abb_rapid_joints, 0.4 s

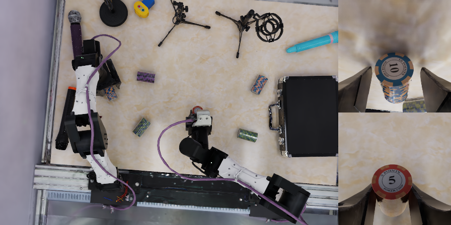R joints 65 103 52 13 54 30, 286 15 73, 92 8 -39, 11 -99 4, 39. L joints 11 124 93 -64 2 -18, 354 359 17, -9 -4 -100, 48 -88 0, 67. Camera 217 116 1281, 5 0 -100, 7 -100 0
T_ROB_R: MoveAbsJ [65.3,103.3,52.0,12.8,54.4,29.6], vmax, fine, tool0;
T_ROB_R: g_MoveTo 38.5;
T_ROB_L: MoveAbsJ [10.8,123.8,93.1,-63.7,1.6,-18.2], vmax, fine, tool0;
T_ROB_L: g_MoveTo 66.9;

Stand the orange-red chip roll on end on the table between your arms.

T_ROB_R: MoveAbsJ [63.5,117.7,45.7,65.4,62.9,6.0], vmax, fine, tool0;
T_ROB_R: g_MoveTo 27.0;
T_ROB_L: MoveAbsJ [10.8,123.9,92.9,-63.7,1.7,-18.3], vmax, fine, tool0;
T_ROB_L: g_MoveTo 66.2;
